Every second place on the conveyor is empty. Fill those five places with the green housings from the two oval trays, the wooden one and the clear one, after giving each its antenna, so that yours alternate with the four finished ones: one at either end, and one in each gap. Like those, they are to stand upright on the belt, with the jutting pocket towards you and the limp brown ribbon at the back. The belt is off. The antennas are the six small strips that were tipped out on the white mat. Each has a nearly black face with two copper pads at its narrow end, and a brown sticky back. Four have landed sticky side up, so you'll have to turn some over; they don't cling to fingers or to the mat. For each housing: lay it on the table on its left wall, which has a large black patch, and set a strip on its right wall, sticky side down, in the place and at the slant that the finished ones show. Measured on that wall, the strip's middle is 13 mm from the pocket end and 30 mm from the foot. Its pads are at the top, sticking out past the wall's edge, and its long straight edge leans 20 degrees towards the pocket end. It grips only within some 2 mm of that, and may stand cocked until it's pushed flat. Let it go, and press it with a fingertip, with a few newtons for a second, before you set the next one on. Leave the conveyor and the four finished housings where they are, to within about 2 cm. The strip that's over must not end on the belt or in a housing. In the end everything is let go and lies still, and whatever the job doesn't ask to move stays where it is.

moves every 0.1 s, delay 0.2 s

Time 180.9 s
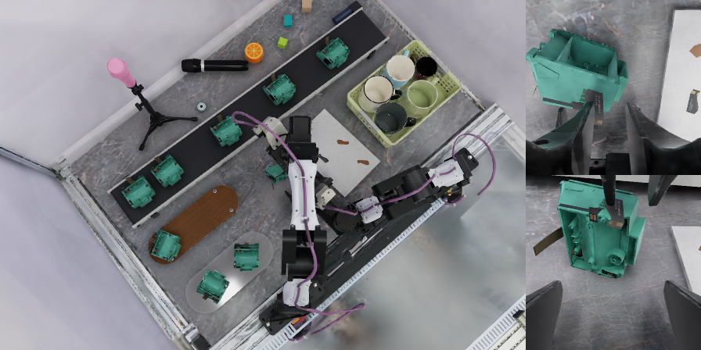C579 R522841310430501571571497570083 L516831322476594522571501571023

L502518495495500499500
L502517495495500500500
L502513496496500500500
L501513496496500500500
L501513496496500500500
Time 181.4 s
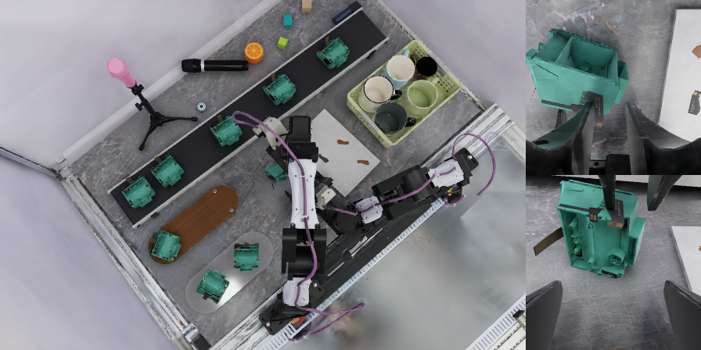C579 R522841310430501571571497570083 L516832322476595521571502571023

L501513496496500500500
L501513496496500500500
L501513496496500500500
L501513496496500500500
L501513496496500500500
L501513496496500500500
L501513496496500500500
L501513496496500500500
L501513496496500500500
L501513496496500500500
L501513496496500500500
L501513496496500500500
L501513496496500500500
L501513496496500500500
L501513496496500500500
L501509498498500500500
L501505499499500500500
L501501501500500500500
L500498502502500500500
L500493502
L500488502
L501483502
L501479502
R504496494500499500500 L501469502
R508492489500498501500 L501462503
R505492490 L491457495500504500500
R500491492500497503500 L482457486497509500500
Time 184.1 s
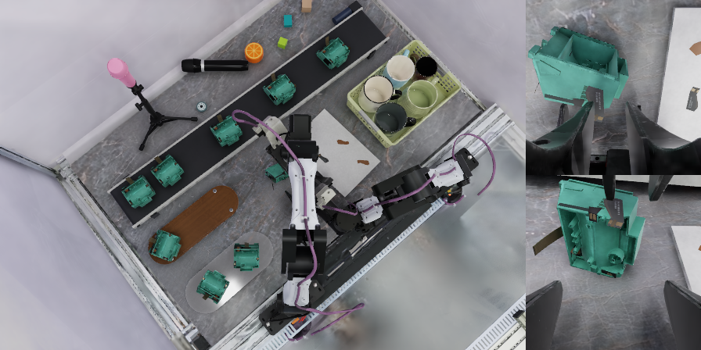C579 R522842310430501571571496570083 L516829322476595521571502571024

R496488497499499504500 L482467483496508500500
R492491503499500504500 L475472477495511500500
R489495507499500504500 L473474475496513500500
R486498510499500504500 L468474473497516500500
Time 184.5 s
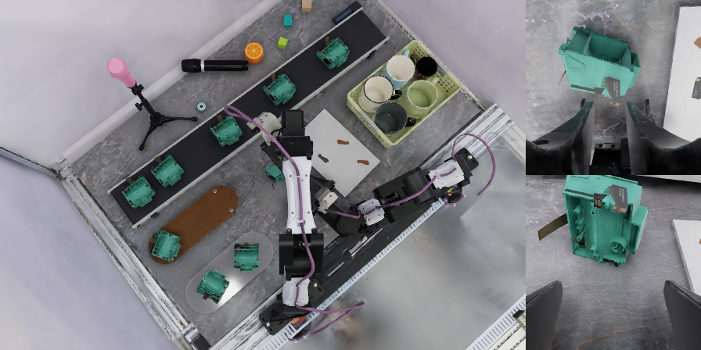C579 R524842308428502570569494572083 L511822320477596518574505567024

R487498507499500504500 L463474470498516500540
R488497504499500503500 L463478467497518500540
R491494500499499503500 L466482467496519500540
R491492498499499504500 L466485468496519500521
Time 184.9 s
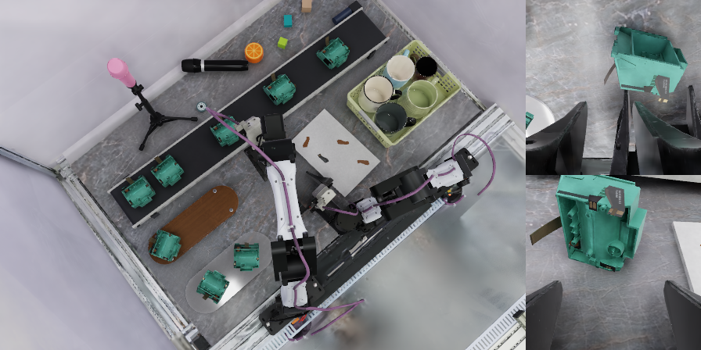C579 R522844311429501570570494571083 L500820313480597514580508559048

R492492498499499504500 L466487468496519500516
R492492498499499504500 L466487468496519500507
R493493498499499503500 L466487468496520500500
R496496499 L466488469496520500500
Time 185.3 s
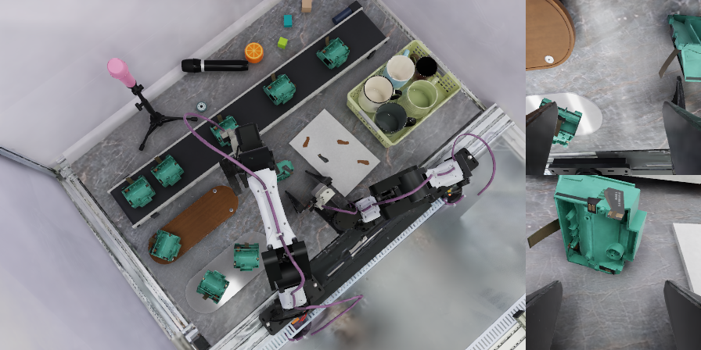C579 R522843311429501570570495571083 L488821304483598510588510547082

R498498500 L466489469496520500500
L466489469496520500500
L466490470496520500500
L467490470496520500500
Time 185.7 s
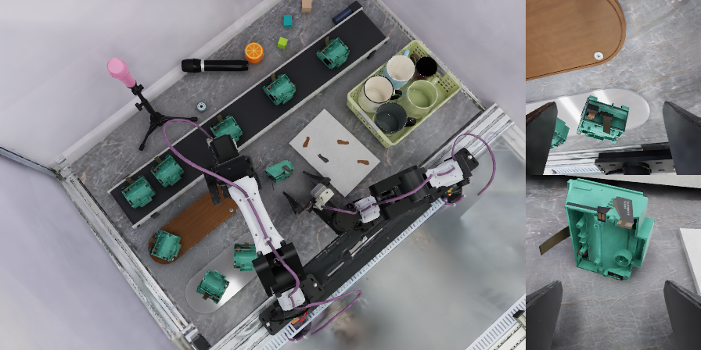C579 R520842310428500569569497572083 L476822295486599505594511533083

L467492470496519500500
L467495470495519500500
L467497470494519500500
L466499471494520500500
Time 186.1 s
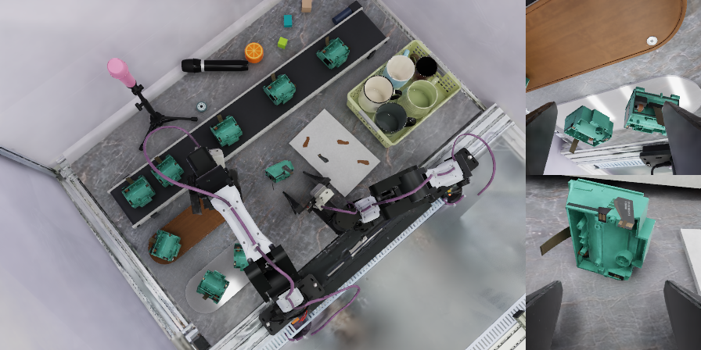C579 R520842310428500569569497572083 L464822287487599502597513519083

L466501471493520499500
L465504472492520499500
L464505472492519499500
L463503474492519500500
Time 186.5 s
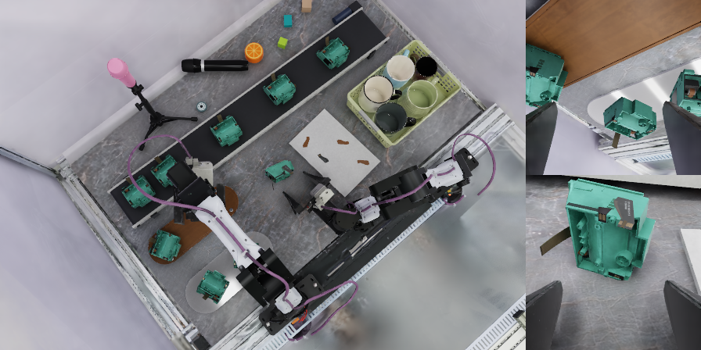C579 R520842310428500569569497572083 L453823278488599499599512504083

L464499477493518501500
L470495483495515503500
L473492488497513503500
L477492490497512503500
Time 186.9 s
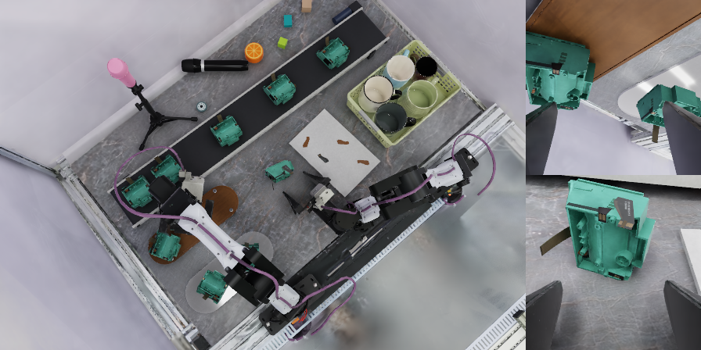C579 R520842310428500569569497572083 L443827269491599493599508489083

L477492492498510503500
L480493493498508503500
L482493494498507503500
L484492496499506504500
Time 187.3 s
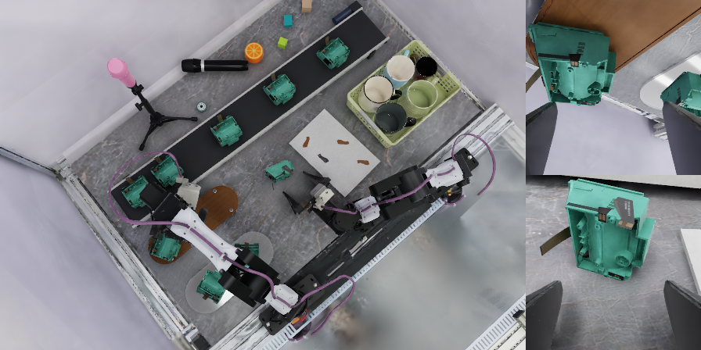C579 R520842310428500569569497572083 L438828265491599490598507479083

L484491497499505504500
L485491497499505504500
L485491496499505504500
L487492497499504504500
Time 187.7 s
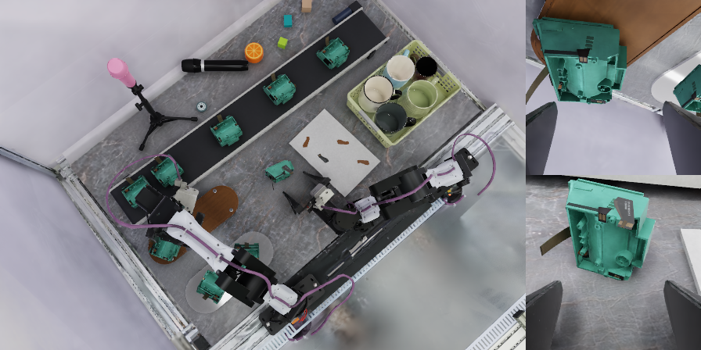C579 R520842310428500569569497572083 L435829263491599489596506474083

L489491498500503503500
L491491500500502503500
L493491501500501503500
L494490501501501503500
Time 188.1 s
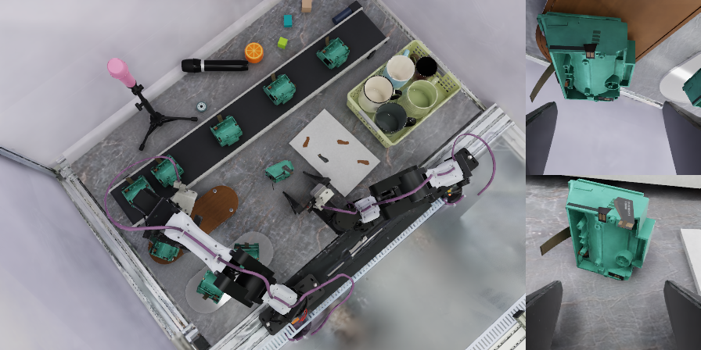C579 R520842310428500569569497572083 L433829262490599488596506471083

L494490501501500503500
L495490501501500503500
L496492500
L499495499
